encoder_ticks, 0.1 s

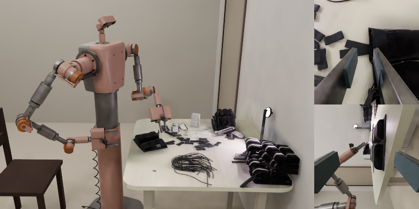R joints 61 -65 -130 -85 27 -46 69, 162 -176 68, 89 46 0, 0 -1 -100, 78. L joints -97 -95 149 -106 2 80 -10, 421 2 86, 37 -44 -82, -77 -64 1, 23. Camera 990 -1676 917, -32 88 -34, 94 34 0
2746,1311,566,1084,2359,1519,2828,78,940,965,3748,840,2074,2955,1929,23

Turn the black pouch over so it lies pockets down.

2746,1311,566,1084,2359,1519,2828,78,942,973,3741,850,2068,2937,1935,2
